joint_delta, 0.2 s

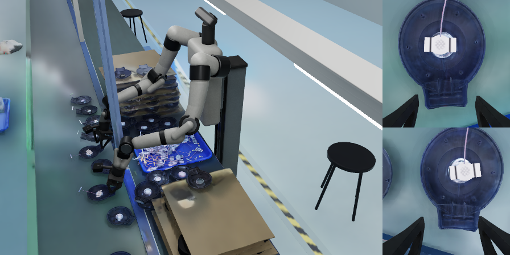R joints -17 11 -19 -75 14 62 -6, 575 -145 40, 33 13 -94, 31 -95 -2, 61. L joints -17 20 -20 -76 20 58 -7, 567 200 38, 34 -11 -93, -31 -95 1, 61. Torso joints 709. Base. Camera 643 1531 1245, -27 -78 -56, -94 33 0

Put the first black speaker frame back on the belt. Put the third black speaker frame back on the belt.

R511528501408538565527501 L510533507408547560530501 B500500500
